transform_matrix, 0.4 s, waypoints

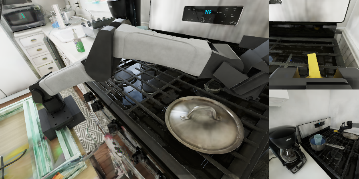R 495 -434 51, 90 9 -43, 9 -100 -2, 26. Camera 54 -497 352, 43 66 -62, 78 -62 -12
matrix: 0.425 0.090 0.901 0.495 0.022 -0.996 0.089 -0.434 0.905 -0.018 -0.426 0.051; gripper: 0.026

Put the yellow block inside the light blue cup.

matrix: 0.419 0.102 0.902 0.488 0.040 -0.995 0.094 -0.430 0.907 -0.004 -0.421 0.083; gripper: 0.000
